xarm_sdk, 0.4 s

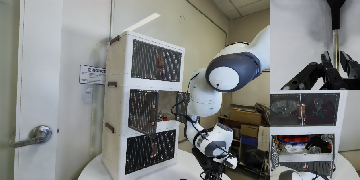R 481 -211 40, 21 -15 -97, 83 -49 26, 25. Camera 143 555 536, 82 -57 -3, -57 -82 6
arm.set_servo_cartesian([481.4, -210.7, 40.1, 164.9, 1.3, 59.0])
arm.set_gripper_position(245)

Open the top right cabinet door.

arm.set_servo_cartesian([482.5, -207.8, 41.2, 164.9, 0.2, 59.5])
arm.set_gripper_position(246)
